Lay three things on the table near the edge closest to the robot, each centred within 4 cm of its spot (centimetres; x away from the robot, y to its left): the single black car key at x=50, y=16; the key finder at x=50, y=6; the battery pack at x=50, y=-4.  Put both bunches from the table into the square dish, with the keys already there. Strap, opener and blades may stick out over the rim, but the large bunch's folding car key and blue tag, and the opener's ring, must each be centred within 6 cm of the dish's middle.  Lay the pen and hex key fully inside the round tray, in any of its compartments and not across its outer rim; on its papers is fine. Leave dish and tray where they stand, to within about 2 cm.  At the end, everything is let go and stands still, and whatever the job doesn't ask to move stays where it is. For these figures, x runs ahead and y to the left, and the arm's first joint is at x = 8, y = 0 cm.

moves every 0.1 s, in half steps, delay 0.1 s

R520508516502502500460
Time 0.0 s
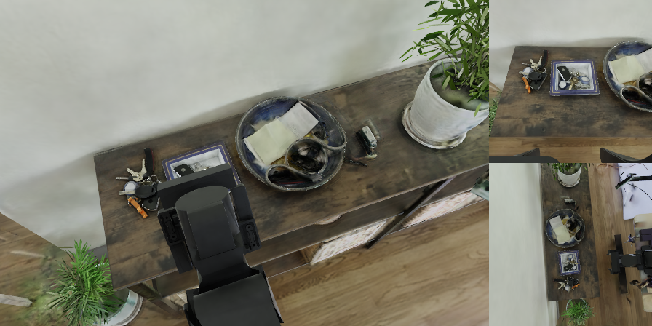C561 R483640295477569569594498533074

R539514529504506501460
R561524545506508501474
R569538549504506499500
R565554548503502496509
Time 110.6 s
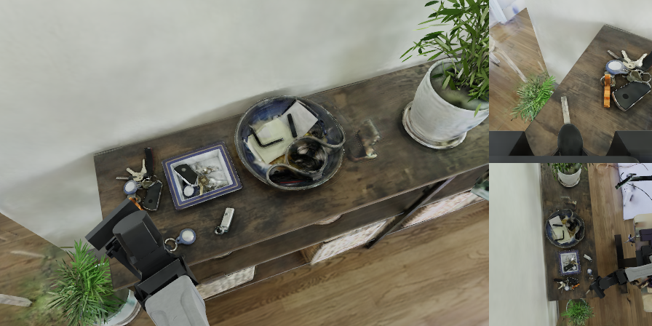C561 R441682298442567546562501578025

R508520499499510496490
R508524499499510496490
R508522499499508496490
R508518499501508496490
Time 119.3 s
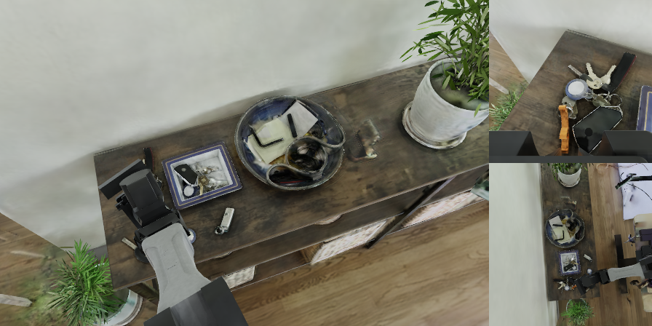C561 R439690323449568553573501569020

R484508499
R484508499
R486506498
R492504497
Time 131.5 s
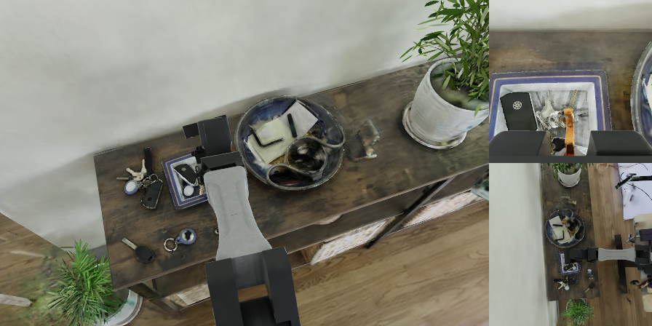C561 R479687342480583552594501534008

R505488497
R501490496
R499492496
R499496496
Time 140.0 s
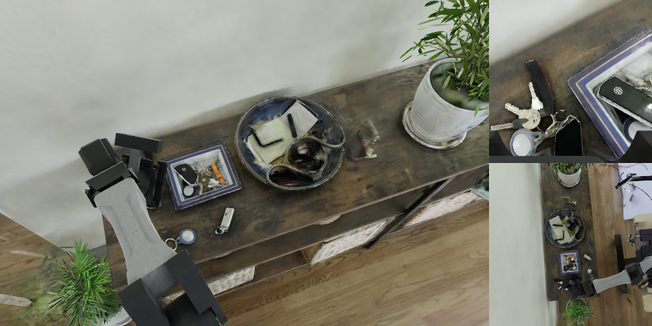C561 R441690335511582557598500480047

R497500495
hold
hold
R498500498498500500460
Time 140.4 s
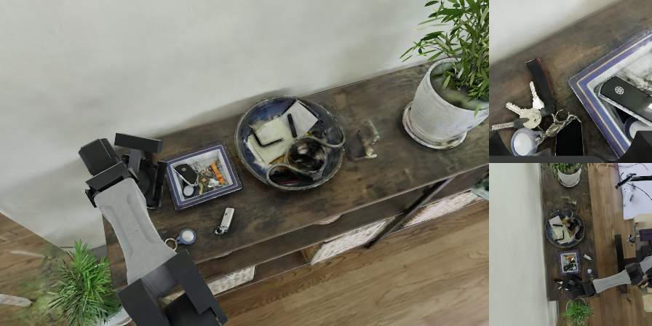C561 R440690335511582556598501480047

R500500498498500500460
R500500498498500500468
R501502494498500498470
R503500494498500498470
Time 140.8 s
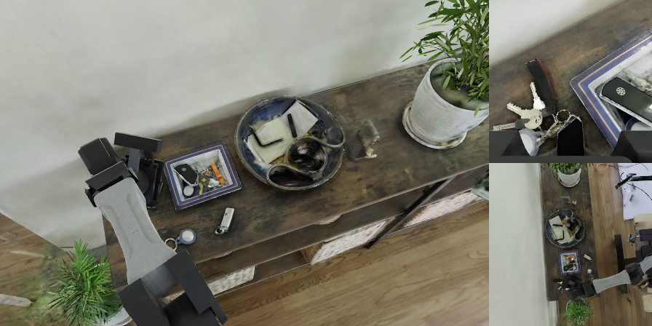C561 R440690335510582557598501480030

R503500496498500498470
R505500497
R505500497
R505500497
R505500497
hold
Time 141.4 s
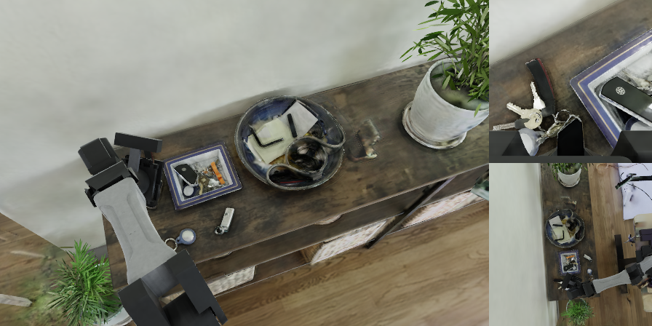C561 R440690335510582556598501480030

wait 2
R502472500506500503490
R502444500509500506490
R502418500515500509490
R500390500518500513490
R500366500523500516490
R497352504527500519490
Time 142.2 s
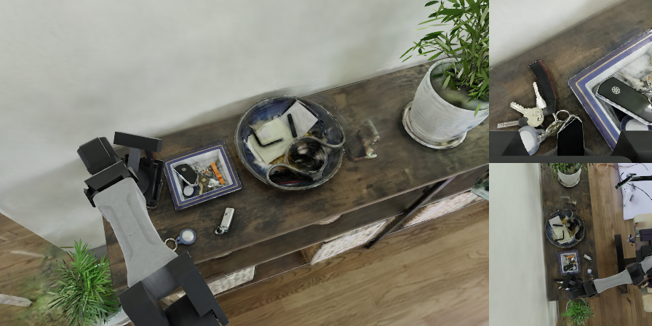C561 R440686335510581557598502480030

R497352504527500519490
R497358504527500519490
R499362504525500519490
R500358502527500519490
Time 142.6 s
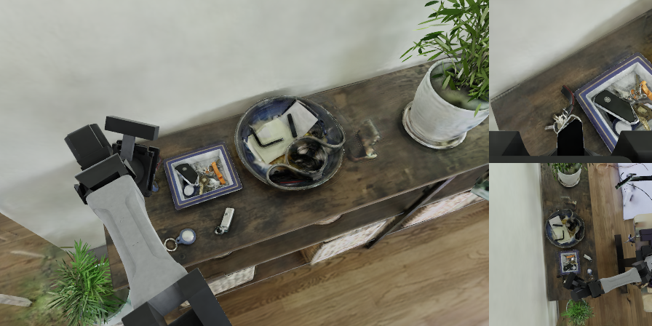C561 R440671335505576564598510481030

R500362502525500519490
R497364504527500519490
R497384506523500516490
R495402505520500514490
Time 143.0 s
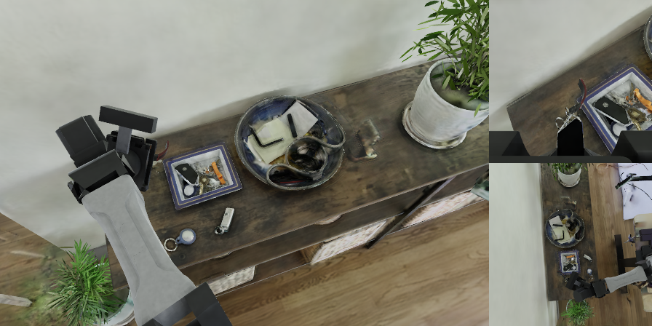C561 R440661335502573568597515482030

R495416505518500513490
R497424504516500511490
R497428504516500511490
R497426504516500511490
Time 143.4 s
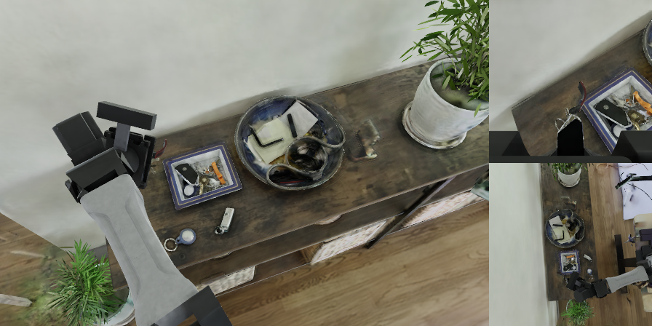C561 R440659335501572569597516482030

R497430504516500511490
R497442506515500509490
R497464508509500506490
R496490509506500503490
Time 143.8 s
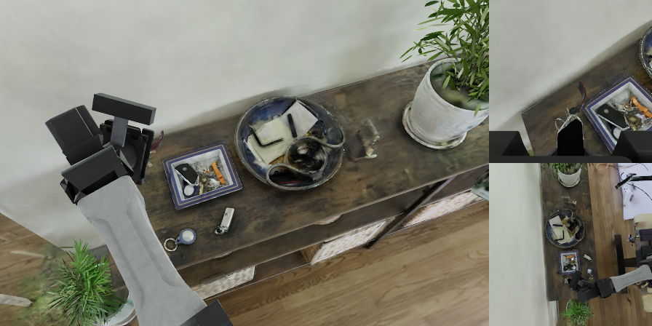C561 R440650335499568573596521483030

R494508509
R497516508
R497516506
R499518504
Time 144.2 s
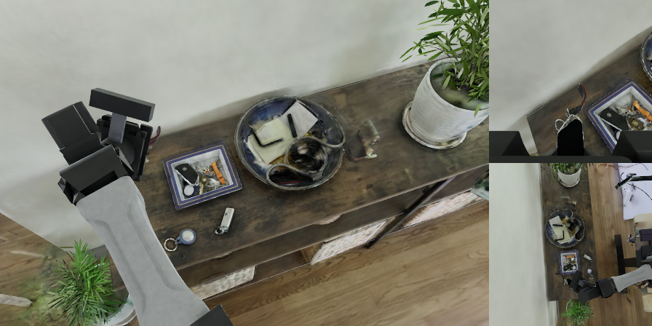C561 R440647336497566575596523484030

R500518502
R500520500
R500520500
R500520500
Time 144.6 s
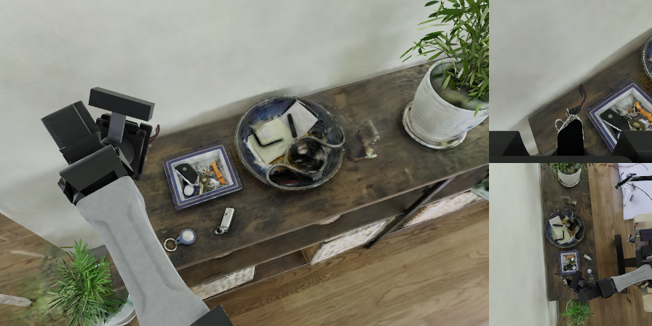C561 R440647336497565576596523484030

R502520500
R502520500
R500518498
R500518498
R500514498
R502508500
hold
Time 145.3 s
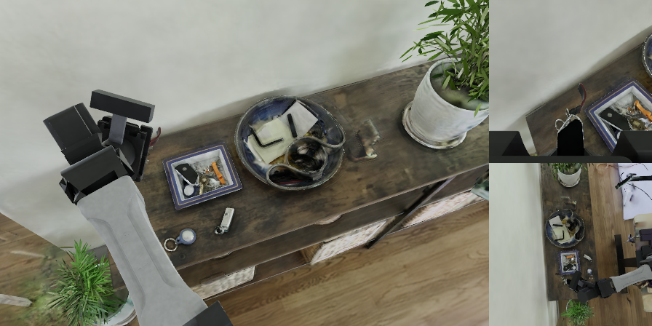C561 R440649336498567575596522483030

hold
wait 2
R525498507495498495490
R548500517489496492490
R573500525482494487490
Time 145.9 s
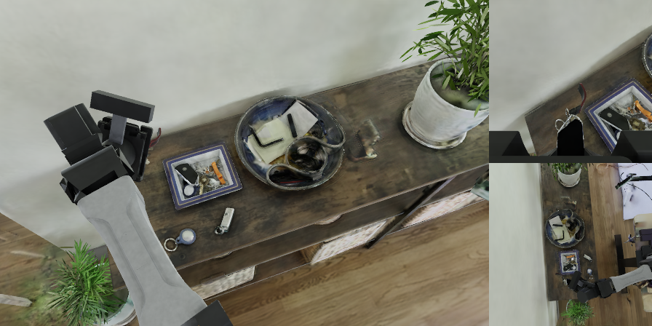C561 R440650336498567574596521484030

R592496533478492484490
R593492525477490484490
R589494514477486484490
R582500505477484484490
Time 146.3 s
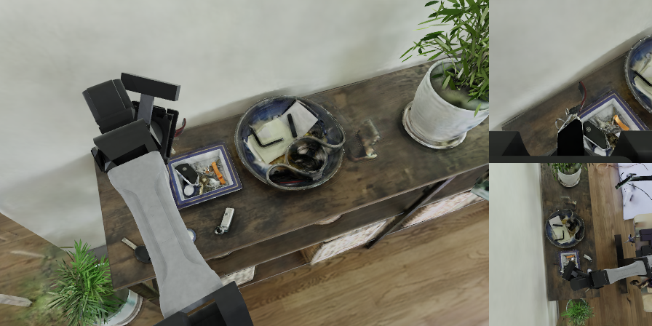C561 R454650344503572570598513483030

R564506495478484488490
R558526492476486488490
R556542492476486488490
R539546489481488493490
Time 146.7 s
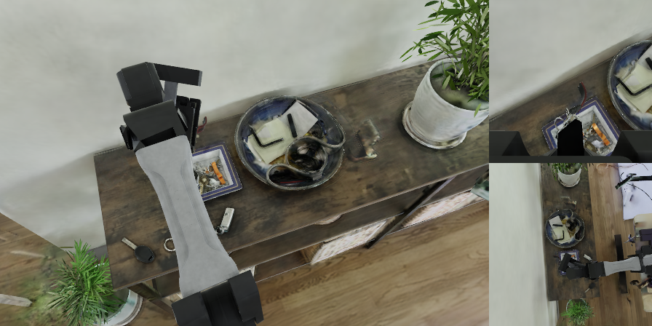C561 R464652348506576564599505486030

R525544486486492498490
R509554483492494501490
R498534487503494507490
R494506497512494510490
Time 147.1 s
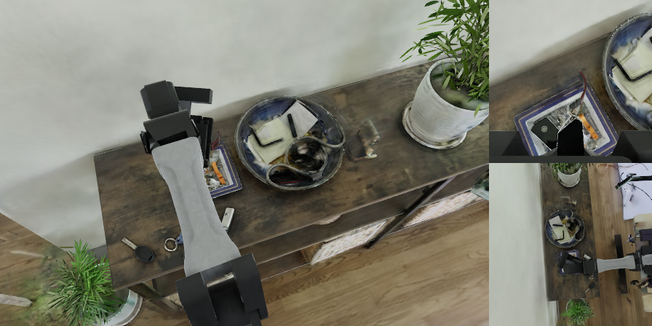C561 R470669344510585552599496488030

R491486505518496511490
R490478510518496511490
R490466512516496511490
R490462510514496511490
